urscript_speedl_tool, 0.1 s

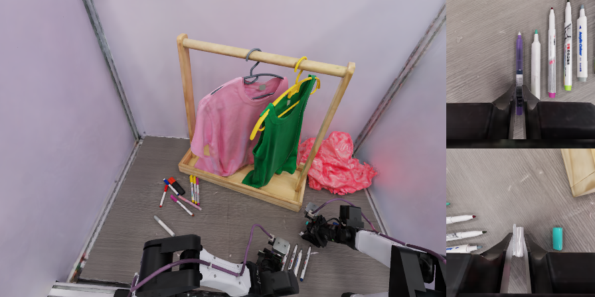R 326 846 347, -61 65 45, 60 0 80, 14. L 165 843 234, 37 65 66, 88 -1 -48, 9. Camera 864, 1 73 69, 100 -1 0

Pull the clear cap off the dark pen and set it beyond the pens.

speedl(in_tool([-0.001, 0.005, 0.000, 0.00, 0.00, 0.00]), a=5) # right
rq_move(255) # right
speedl(in_tool([0.000, 0.000, 0.000, 0.00, 0.00, 0.00]), a=5) # left
rq_move(255) # left
